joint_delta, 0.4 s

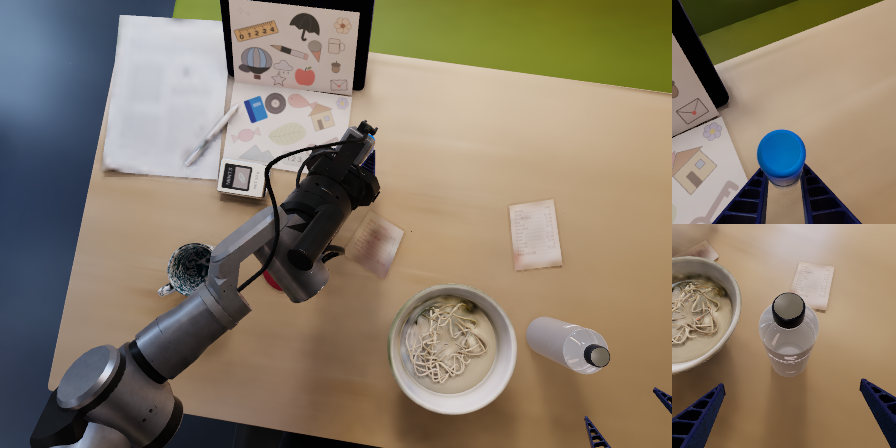R joints 26 -41 -45 -120 -89 78 -137, 269 -409 202, 60 38 -70, 53 -84 0, 103. L joints -50 16 -41 -60 15 36 61, 592 4 72, 72 -32 -62, -40 -92 0, 26. Camera 407 16 904, 6 2 -100, 18 -98 -1

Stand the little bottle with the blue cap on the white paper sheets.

R500500500500500500500499 L572601517394525505500474
